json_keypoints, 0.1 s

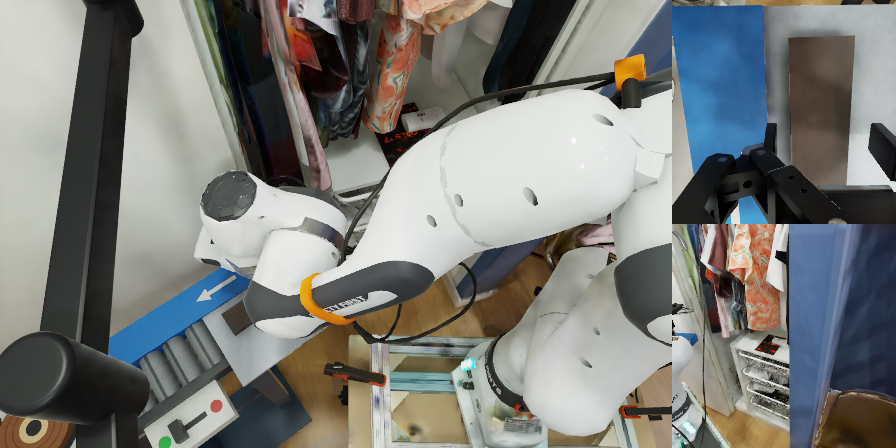R 440 -125 176, -3 -2 -100, -59 81 1, 68. Camera 322 146 968, 1 -45 -89, -100 -2 0
{"arm": {"points": [444.3, -123.4, 296.3, 466.5, -160.8, 176.1, 414.3, -89.8, 176.7]}}

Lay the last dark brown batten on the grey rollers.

{"arm": {"points": [440.8, -126.1, 300.4, 467.3, -161.1, 180.4, 414.2, -91.2, 180.4]}}
